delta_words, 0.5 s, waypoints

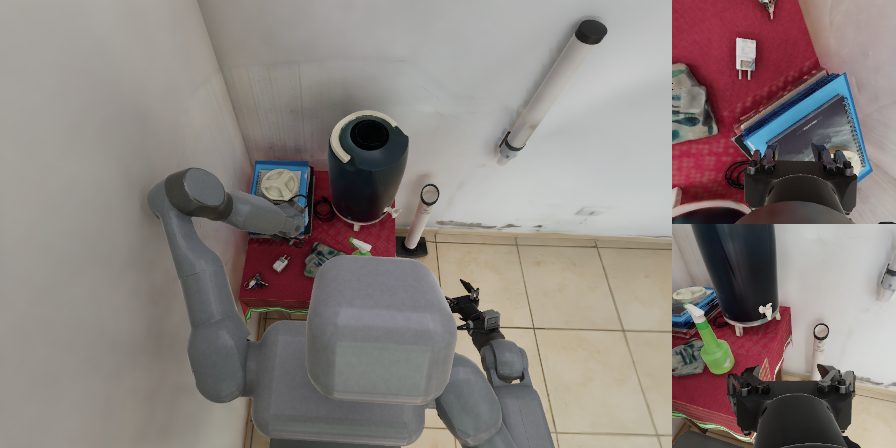R 345 1092 325, -19 58 79, 97 3 22, 89. L -193 1171 596, -17 88 44, -81 -38 44, 54. Camera 1305, 0 90 44, 100 0 0

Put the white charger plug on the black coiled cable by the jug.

L left 20 down 81 near 135 tipnear 32 cw 4 tipright 5
